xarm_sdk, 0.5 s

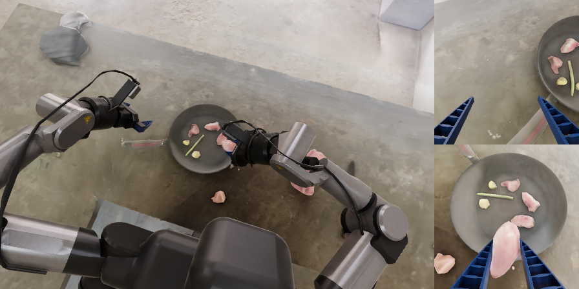R 380 52 106, 11 55 -83, 98 -21 -1, 38. L 392 387 131, 50 -18 -85, -34 -94 1, 100. Camera 135 25 931, 28 9 -96, 30 -95 0
right.set_servo_cartesian([380.2, 51.8, 106.3, -179.4, -33.9, 77.6])
right.set_gripper_position(317)
left.set_servo_cartesian([392.1, 386.6, 130.7, 179.5, -32.1, -19.4])
left.set_gripper_position(843)

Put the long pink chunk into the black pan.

right.set_servo_cartesian([362.2, 122.8, 29.4, -180.1, -30.0, 82.8])
right.set_gripper_position(222)
left.set_gripper_position(849)
